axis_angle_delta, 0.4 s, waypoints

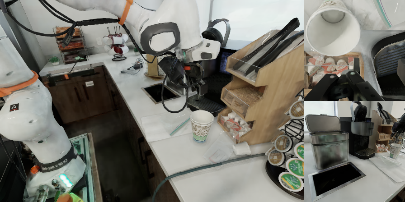R 562 -101 204, 33 9 -94, 16 97 15, 52. Camera 199 -516 487, 32 80 -50, 91 -41 -9

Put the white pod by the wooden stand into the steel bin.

position: 0.6 -16.4 -4.4; rotation: 0.34 -0.31 -0.89 9.2; gripper: 5.3
